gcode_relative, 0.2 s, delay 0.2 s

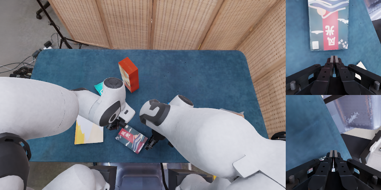R 188 -19 54, -49 40 -77, -67 39 63, 1. L 281 147 54, -31 7 -95, -82 49 31, 1. Camera 137 11 862, 38 1 -93, 4 -100 1

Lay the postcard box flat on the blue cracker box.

T1 G91 G1 X1.8 Y1.6 Z-11.6 A-0.1 B0.0 C0.4 S0.0
T2 G91 G1 X-0.2 Y0.2 Z-12.2 A0.3 B0.0 C0.2 S0.0
